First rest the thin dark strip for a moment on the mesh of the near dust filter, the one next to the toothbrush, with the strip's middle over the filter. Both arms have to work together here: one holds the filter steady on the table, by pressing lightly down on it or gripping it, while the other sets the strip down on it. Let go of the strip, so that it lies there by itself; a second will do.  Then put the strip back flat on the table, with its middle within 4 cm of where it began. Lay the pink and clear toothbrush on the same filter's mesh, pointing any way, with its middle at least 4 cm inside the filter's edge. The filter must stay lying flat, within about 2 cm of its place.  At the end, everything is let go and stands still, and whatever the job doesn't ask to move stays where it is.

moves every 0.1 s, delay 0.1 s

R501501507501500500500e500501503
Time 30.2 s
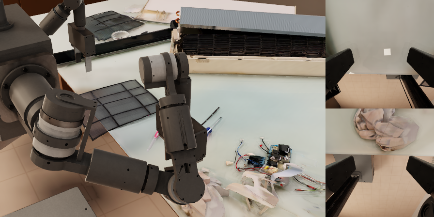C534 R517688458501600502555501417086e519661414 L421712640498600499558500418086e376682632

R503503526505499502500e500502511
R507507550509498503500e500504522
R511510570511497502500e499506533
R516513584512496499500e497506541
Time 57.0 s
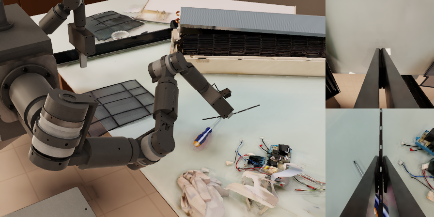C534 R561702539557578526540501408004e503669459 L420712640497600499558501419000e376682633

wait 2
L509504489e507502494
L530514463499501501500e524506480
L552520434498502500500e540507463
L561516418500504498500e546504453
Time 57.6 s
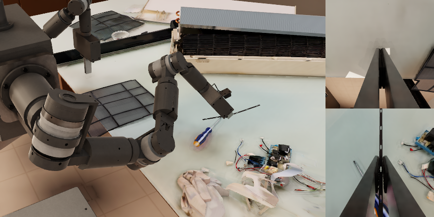C534 R561702539557578526540501408004e503669459 L429716629496600498558500419000e382683628

L553507421502504497500e542499454
L534500446502503497500e527497469
L514499478e510498488
L503500496
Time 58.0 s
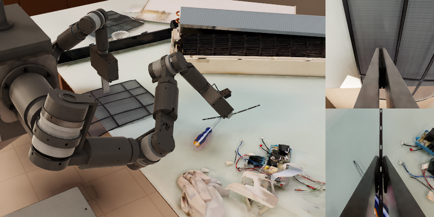C534 R561702539557578526540501408004e503669459 L448719602500600500554500416000e396683612

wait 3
L500501500
L500502500
L500502500
L500502500e497497510
L500503500e497496512
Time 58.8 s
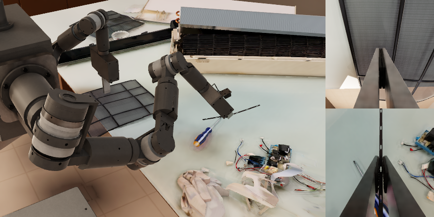C534 R561702539557578526540501408004e503669459 L449720602500600500554500416000e397683612

L500500500
L500500500
hold
hold
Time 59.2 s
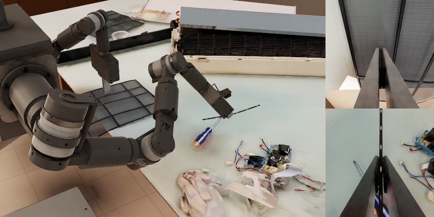C534 R561702539557578526540501408004e503669460 L449720602501600500554500416000e396682615

L500501500
L500502500
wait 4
R491500511500497499500e498499503
R464500539501486498500e494499509
R427502568503474498500e490498514
R391507581504465500500e486498518
R364515576502460501500e483498521
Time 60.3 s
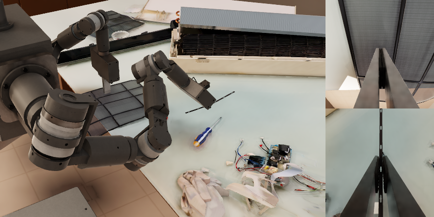C534 R538703559549576543564503423004e500668463 L449720602501600500554500416000e396682615

R351522557501460502500e481497521
R356525533499463504500e482498518
R383524512498471504500e485498514
R428516502499483503500e491499509
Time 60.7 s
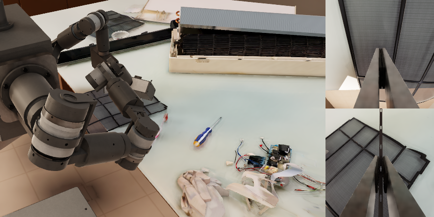C534 R477712579514577562595506470004e493667471 L449720602501600500554500416000e396682615

R474506499499494501500e496499504
R497501499
hold
hold
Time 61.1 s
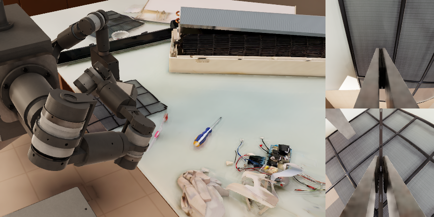C534 R464716579506578562598508480004e490668473 L449720602501600500554500416000e396682615

hold
R500501500
R500502500
R500502500
R500502500
R500502500e495508498
R499503500e494508498
R499503500
R500500500
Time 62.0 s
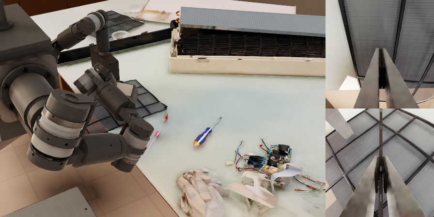C534 R465716579507578562598508480004e489669472 L449720602501600500554500416000e396682615

hold
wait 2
R500500500500500500522
R500500500500500500522
R500500500500500500505
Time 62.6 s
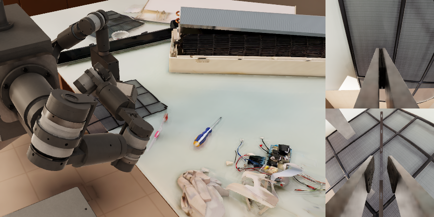C534 R464716579507578563598508480023e489669472 L449720602501600500554500416000e396682615

hold
hold
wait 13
R499500494
R497500488
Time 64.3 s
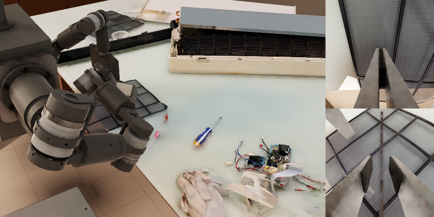C534 R464716579506578562598508480026e489670472 L449720602501600500554500416000e396682615

R497500487
R498500487
R498500490
R498501490
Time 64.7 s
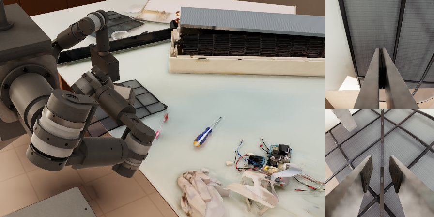C534 R463716574506578562598508480026e491672469 L449720602501600500554500416000e396682615

R498501488
R498502487
R499502491
R500502496
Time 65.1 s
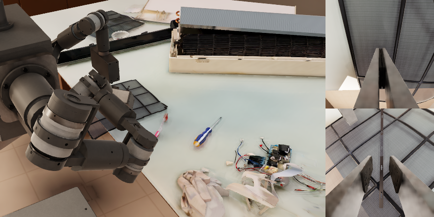C534 R462716569506578563598508480026e492674466 L449720602501600500554500416000e396682615

R499502497
R499502498500500500479
R500502499500500500479
R499501499
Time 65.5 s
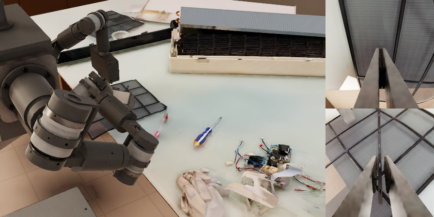C534 R463717568508577563598506480007e493674465 L449720602501600500554500416000e396682615

hold
R498501499
R498501499
R499495499499500501506
R499489499
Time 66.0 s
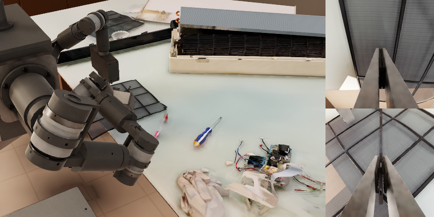C534 R463717567507578562598507480004e493674465 L449720602500600500554500416000e396682615

R499471500
R500456500
R500473501
R500494501e496502502
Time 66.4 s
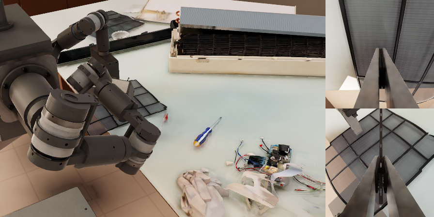C534 R462705567506578562598508480004e494669468 L449720602501600500554500416000e396682615

Re496505500
hold
hold
hold
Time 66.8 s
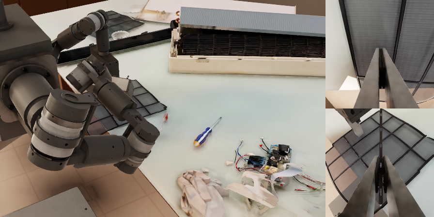C534 R462704567506578562598508480004e494670468 L449720602501600500554500416000e396682615

R516502497500503500500e504502494
R557508489499510499500e517504479
R603513475498518498500e530504461
R629513459498522497500e535502448
R631509446498523496500e532500443
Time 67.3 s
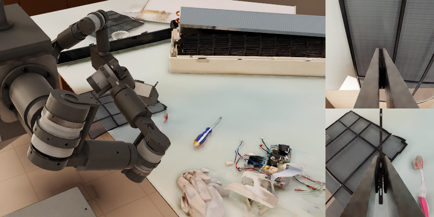C534 R493707560519579558592506462004e502671458 L449720602501600500554500416000e396682615

R611504444499520496500e524498449
R569501460499512497500e514498466
R526500483499505498500e505499487
R504500497
